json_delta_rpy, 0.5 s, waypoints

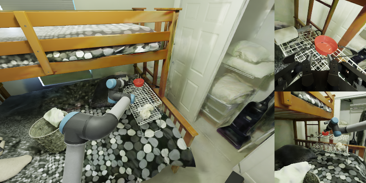R 829 305 454, 88 -4 -48, 12 -95 30, 41. Camera 29 -232 1075, 70 40 -60, 49 -87 0

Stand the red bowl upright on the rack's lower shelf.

{"arm": {"position": {"x": 57.6, "y": 35.4, "z": 3.9}, "rotation": {"roll": -1.0, "pitch": -2.4, "yaw": 0.5}}}
